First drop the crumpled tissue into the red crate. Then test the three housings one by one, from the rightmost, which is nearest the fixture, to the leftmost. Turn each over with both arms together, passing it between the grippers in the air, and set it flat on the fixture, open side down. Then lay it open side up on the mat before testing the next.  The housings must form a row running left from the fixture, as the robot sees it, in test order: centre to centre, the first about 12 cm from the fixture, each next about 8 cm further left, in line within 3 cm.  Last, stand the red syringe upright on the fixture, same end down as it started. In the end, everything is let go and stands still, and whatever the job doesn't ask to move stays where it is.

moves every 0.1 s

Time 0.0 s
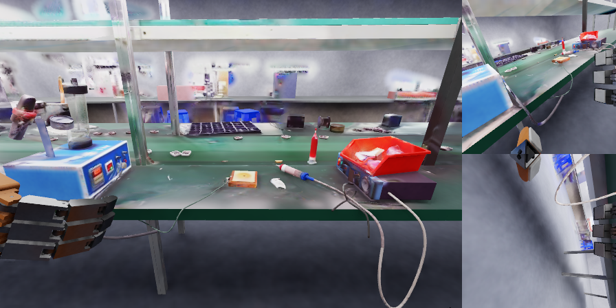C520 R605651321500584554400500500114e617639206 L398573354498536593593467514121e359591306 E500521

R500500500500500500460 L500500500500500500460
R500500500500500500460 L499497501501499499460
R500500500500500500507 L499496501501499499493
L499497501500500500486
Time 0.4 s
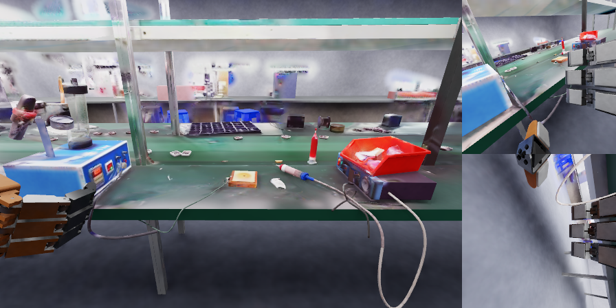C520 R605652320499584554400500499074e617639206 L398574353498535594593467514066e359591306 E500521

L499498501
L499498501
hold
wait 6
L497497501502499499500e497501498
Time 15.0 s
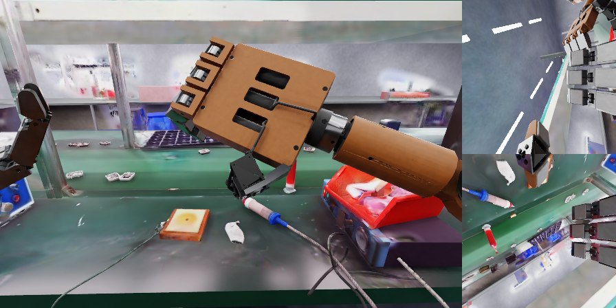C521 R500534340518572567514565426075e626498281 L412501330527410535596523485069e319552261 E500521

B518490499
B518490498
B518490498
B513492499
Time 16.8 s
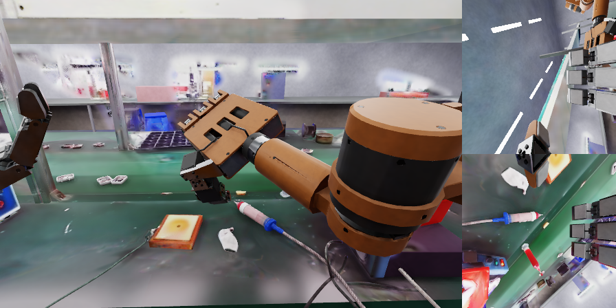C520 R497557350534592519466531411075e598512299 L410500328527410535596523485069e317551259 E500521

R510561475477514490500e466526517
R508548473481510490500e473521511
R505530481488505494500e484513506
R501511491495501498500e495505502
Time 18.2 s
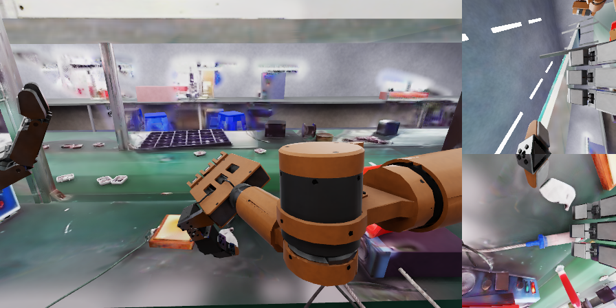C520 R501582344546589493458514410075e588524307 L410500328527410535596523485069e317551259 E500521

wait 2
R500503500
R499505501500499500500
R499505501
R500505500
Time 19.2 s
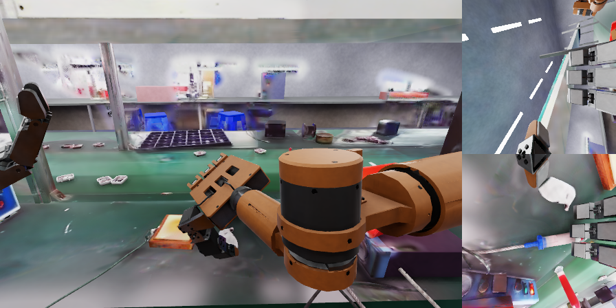C520 R501584345546589494459515410075e589525307 L410500328527410535596523485069e317551259 E500521

R500503500
R500504499
R500503499499500500475
R500501499499500500475e501505502
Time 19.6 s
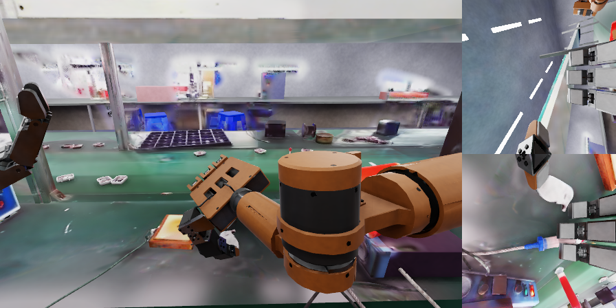C520 R500585345546589494459514410049e589525307 L410500328527410535596523485069e317551259 E500521

hold
hold
hold
hold
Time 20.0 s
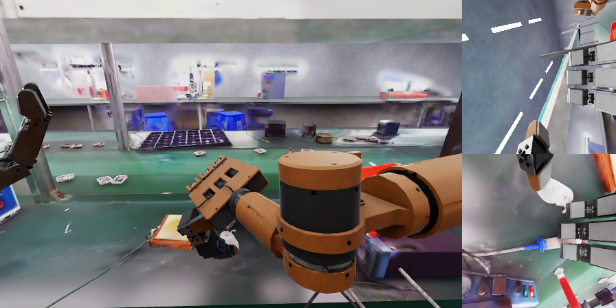C520 R500585344546589493460514410049e588526308 L410500328527410535596523485069e317551259 E500521

hold
hold
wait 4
R500495500
R500489500
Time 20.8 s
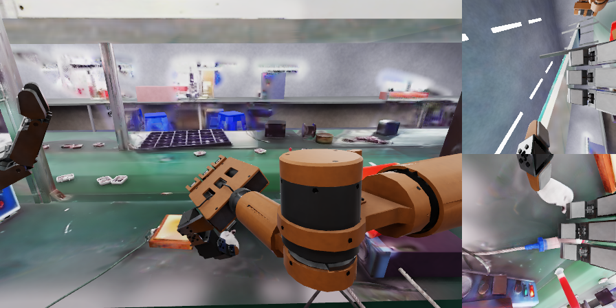C520 R500584344546588493460514409049e589526308 L410500328527410535596523485069e317551259 E500521

R500490500
R500489500
R500487500
R499489501
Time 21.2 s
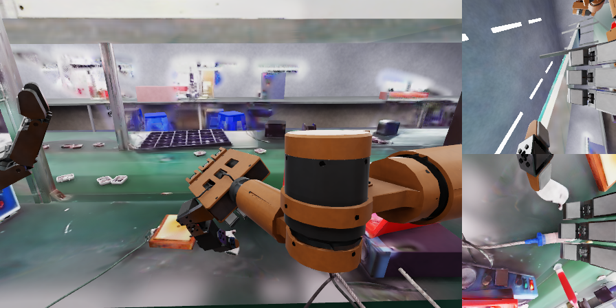C520 R500579344546588493460513409049e589524307 L410500328527410535596523485069e317551259 E500521

R499489500
R500487500
R500489500
R500495500
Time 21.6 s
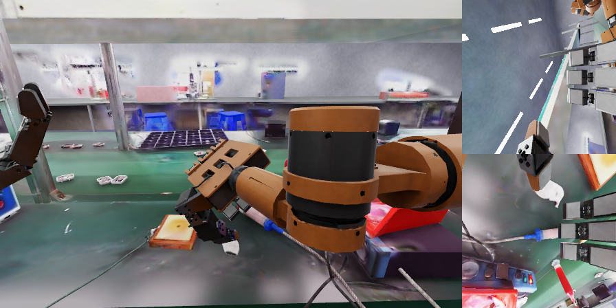C520 R500575344546588493460513409049e590522306 L410500328527410535596523485069e317551259 E500521

hold
hold
hold
R500501500500500500527
R500501500500500500527
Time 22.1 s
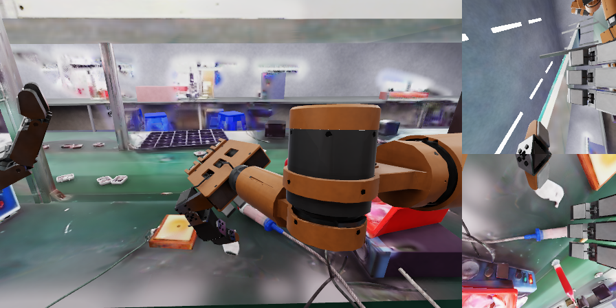C520 R500575344546588493460513409073e590522306 L410500328527410535596523485069e317551260 E500521

R500500501500500500506
hold
hold
hold
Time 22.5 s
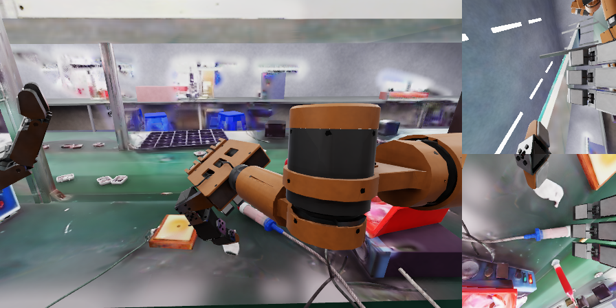C520 R500575344546588493460513409075e589522306 L410500328527410535596523485069e317551260 E500521

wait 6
R501510497500502500500e496503501
R503525493500505500500e487507502
R503527493500505500500e486508502
R501513496e493504501
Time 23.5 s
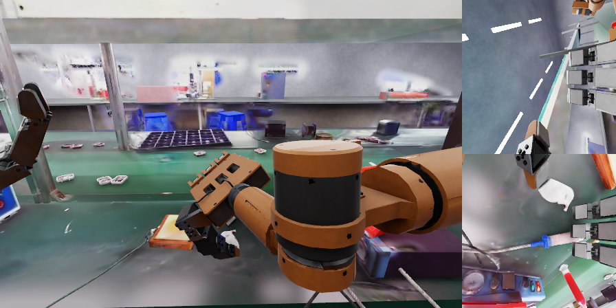C520 R501582342546588490455513412075e586524306 L410500328527410535596523485069e317551260 E500521

R500503499
hold
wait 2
R500504500501501500500
R500508500500502500500
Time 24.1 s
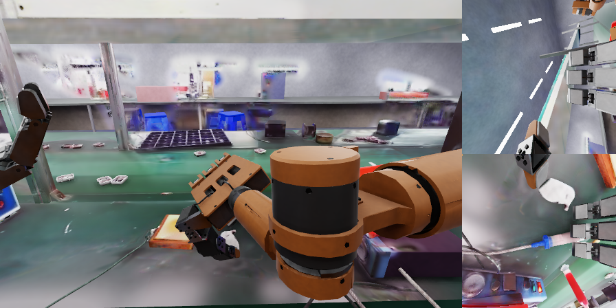C520 R501583342545589490454514413075e585524306 L410500328527410535596523485069e317551260 E500521

R501506500
R500505500
R500504500
R500503500
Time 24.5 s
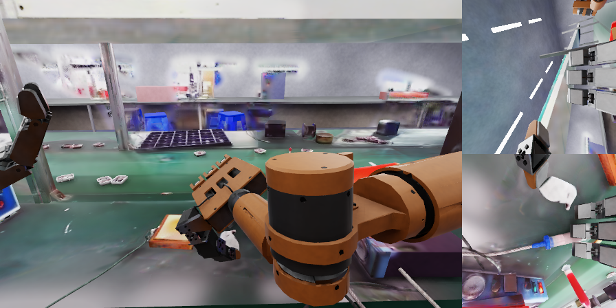C520 R502584343545589490453514413075e585525307 L410500328527410535596523485069e317551260 E500521

R500503499
R500504499
R499503500
R499503500e500507503
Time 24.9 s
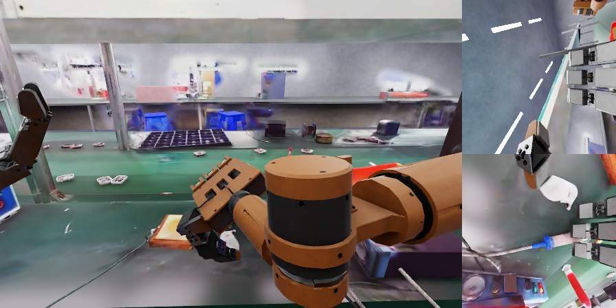C520 R502585343546588490453515413075e584525307 L410500328527410535596523485069e317551260 E500521

R499503499500500501475e500507503
R499502499500500501475
hold
hold
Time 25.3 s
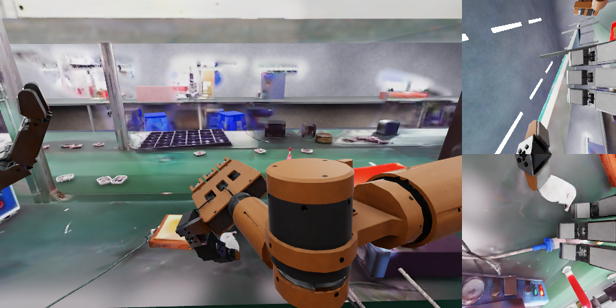C520 R501585343545589490453514413049e584527307 L410500328527410535596523485069e317551260 E500521

hold
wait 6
R501495500
R501489500
R500489500
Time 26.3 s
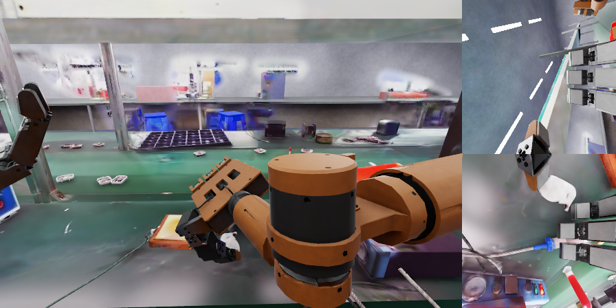C520 R501584342545589489453513413049e585526307 L410500328527410535596523485069e317551260 E500521

R499489500
R499487500
R500489500
R500489500
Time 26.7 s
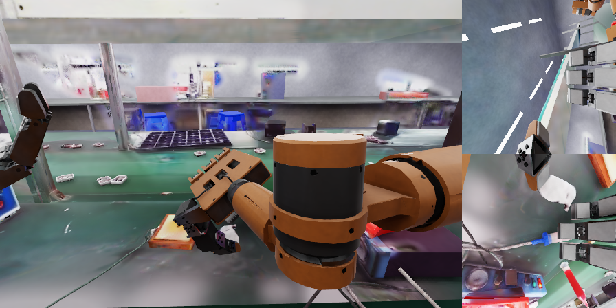C520 R501579342545589490453514413049e585524306 L410500328527410535596523485069e317551260 E500521

R500487500
R500489500
R500495500
hold
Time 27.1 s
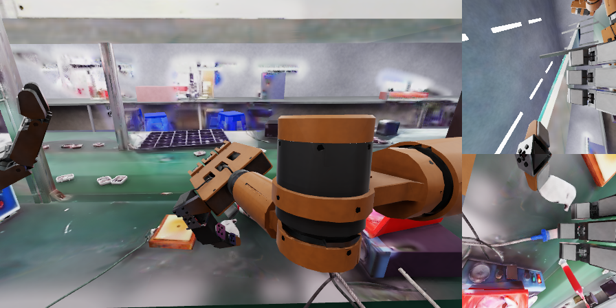C520 R501575342545589490453513413049e586522305 L410500328527410535596523485069e317551260 E500521

hold
hold
R499499502e501499499
R499496507502499500500e503496498
R500492513505498501500e508491496
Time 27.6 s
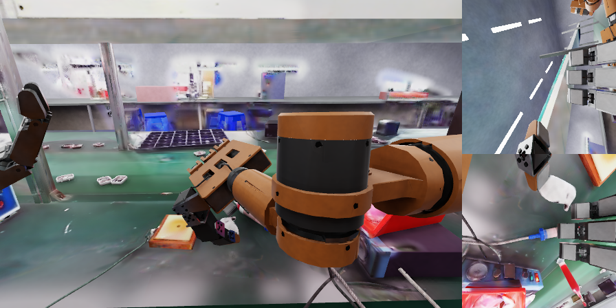C520 R501574344545589492454515412049e587520305 L410500328527410535596523485069e317551260 E500521

R501488518507497502500e512487493
R502482523508496502500e516483490
R504478527509495502500e518479487
R507475529510494501500e521476483
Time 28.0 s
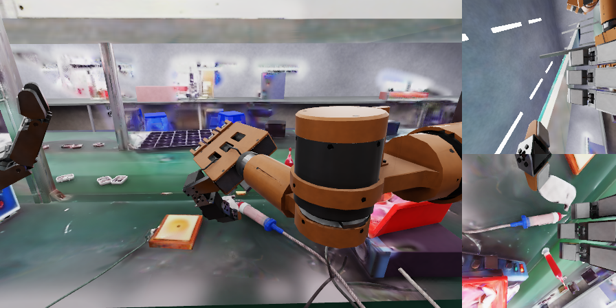C520 R502566354542591506459524412049e594513300 L410500328527410535596523485069e317551260 E500521

R512472530511494500500e523474479
R516469529511493500500e526473475
R521468527509493499500e528473471
R527468524508493497500e529474467
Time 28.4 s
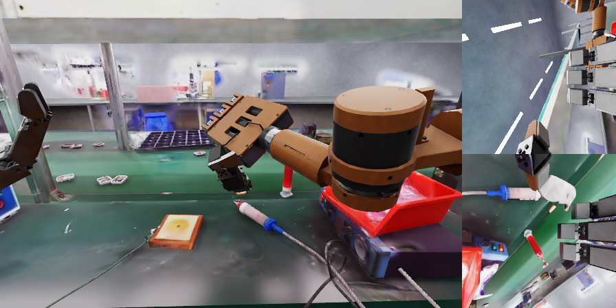C520 R509554366541588523469537412049e605501289 L410500328527410535596523485069e317551260 E500521

R534469521507493497500e531475463
R540471516505493496500e531477460
R547473511503494495500e532480457
R552477505500495495500e531484455
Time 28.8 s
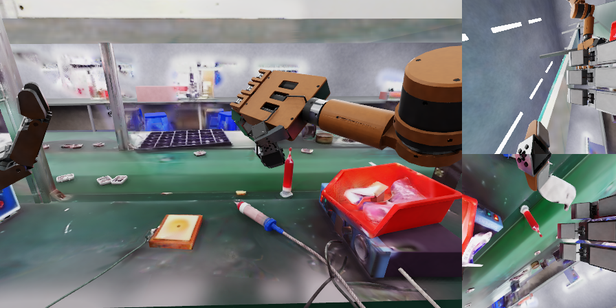C520 R527542371543584531480543412049e618492272 L410500328527410535596523485069e317551260 E500521

R557481500498497495500e530488453
R561486494497498496500e529492452
R562490488495498497500e528496453
R564493484494499497500e527500454
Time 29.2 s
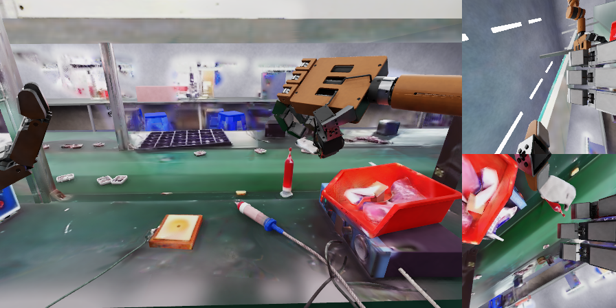C520 R552537368547584527485538409049e630489252 L410500328527410535596523485069e317551260 E500521

R560499479492500498500e524503457
R558502476492501498500e522506460
R552505474491501500500e520508463
R547506474491501501500e519510468
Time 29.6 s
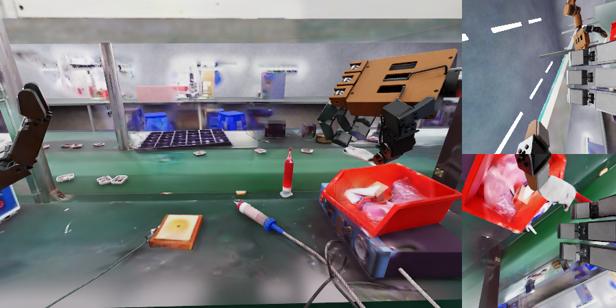C520 R576538357548587515485525404049e639491235 L410500328527410535596523485069e317551260 E500521

R541507474492501501500e516510472
R534508477493501500500e513510476
R525508480494500501500e510508482
R519506486496500501500e507506487
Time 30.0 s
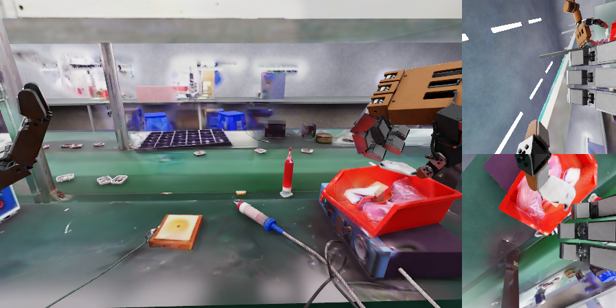C520 R589542348547588506484515402049e644494226 L410500328527410535596523485069e317551260 E500521

R510504492e504504492
R504502497e501502497
hold
hold
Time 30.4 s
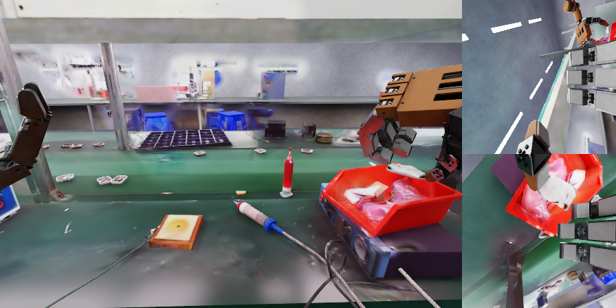C520 R591542346546589505484514402049e645495224 L410500328527410535596523485069e317551260 E500521

hold
hold
R500500500500500500533
R500500500500500500533
R500501500500500500508
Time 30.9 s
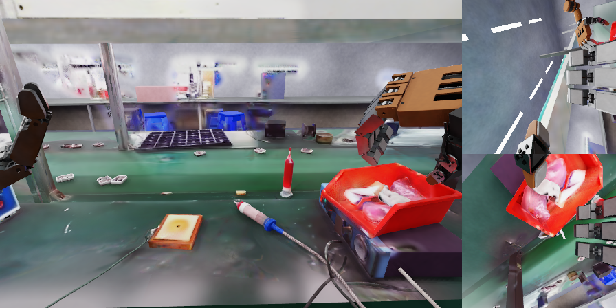C520 R591543346546589505484514402081e645495224 L410500328527410535596523485069e317551260 E500521

hold
hold
hold
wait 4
R500495500
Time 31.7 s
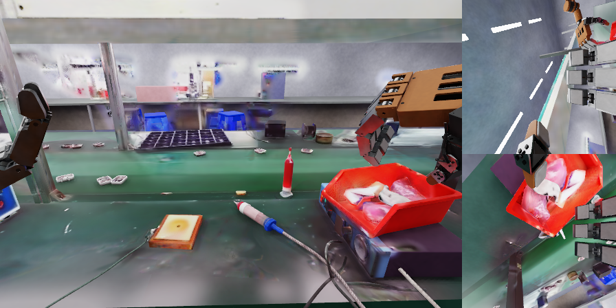C520 R591543346546589505484514402081e645495224 L410500328527410535596523485069e317551260 E500521

R500490500
R500489500500500500489
R500489500500500500489
R500495499
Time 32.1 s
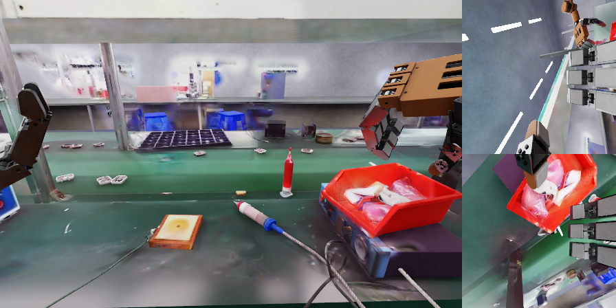C520 R591538346546589505484514402069e643494224 L410500328527410535596523485069e317551260 E500521

hold
hold
hold
R495501502e500500504
R479504506499498504500e501500514
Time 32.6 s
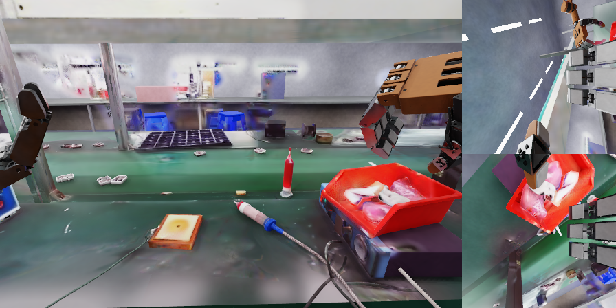C520 R589537347545589505484514402068e643494226 L410500328527410535596523485069e317551260 E500521

R459508510497496508500e503500527
R442511511495494513500e505502539
R431510511494493517500e506506548
R424508507492494521500e507511554
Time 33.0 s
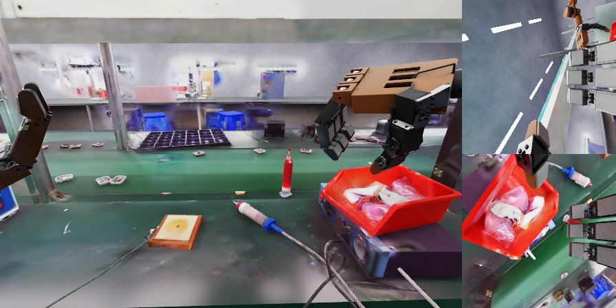C520 R563540351525597502491504400069e645495243 L410500328527410535596523485069e317551260 E500521

R423503505491495523500e507517556
R428497503489497525500e506522557
R437491503488499526500e505527554
R449485505488500526500e505530549
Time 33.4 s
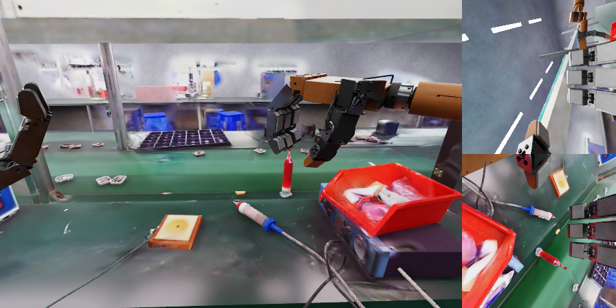C520 R536538352493599489496489401069e647503263 L410500328527410535596523485069e317551260 E500521

R460482506486502526500e505532543
R473482510489503521500e504530535
R483484509489503519500e503527527
R491488508492503514500e503521519
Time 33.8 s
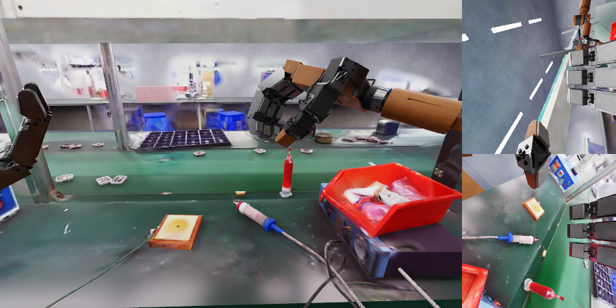C520 R523530356459587472500470405069e649515279 L410500328527410535596523485069e317551260 E500521

R496493506496502507500e501513510
R499498502498501503500e500505504
hold
hold
